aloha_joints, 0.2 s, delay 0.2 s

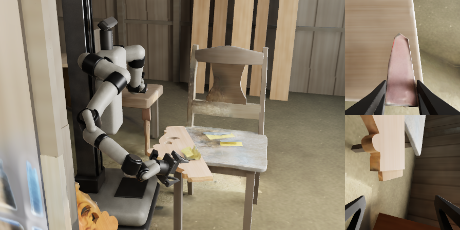R joints 20 61 25 -80 -43 -69 -1, 377 -420 79, 69 60 -40, 42 11 90, 86. L joints 3 27 97 -62 -3 31 -20, 9 808 38, 12 82 -56, 99 -15 0, 36. Camera 479 -1818 827, -9 93 -34, 100 10 0
[0.054, 0.479, 1.693, -1.083, -0.056, 0.545, -0.341, 0.40, 0.345, 1.056, 0.433, -1.399, -0.750, -1.210, -0.026, 0.95]

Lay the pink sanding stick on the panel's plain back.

[0.163, 0.261, 1.688, -1.485, -0.121, 0.641, -0.606, 0.33, 0.345, 1.056, 0.433, -1.399, -0.750, -1.210, -0.026, 0.95]
